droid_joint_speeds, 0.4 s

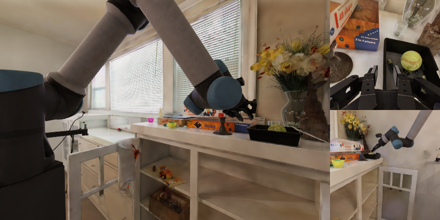R joints -240 -52 107 -193 -68 -38, 563 -511 97, 67 -40 -62, -31 -92 25, 30. Camera -119 -448 148, 90 44 -3, 44 -90 -1

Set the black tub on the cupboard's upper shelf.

[0.08, 0.30, -0.34, 0.02, -0.06, 0.06, 0.65]
